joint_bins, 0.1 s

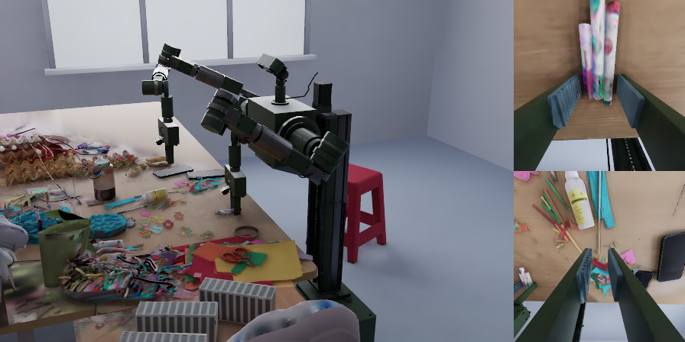R joints 26 72 -10 -94 114 86 72, 471 -172 145, 1 0 -100, 2 -100 0, 19. L joints -35 93 18 -131 -108 54 -117, 295 93 12, 0 0 -100, -10 -100 0, 43. Torso joints 505. Base. Head 0 49. Camera 901 1838 835, -35 -87 -34, -93 37 0

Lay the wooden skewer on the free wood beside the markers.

124 129 124 127 124 123 129 56 125 122 123 131 119 134 137 126 128 128 128 128 128 128
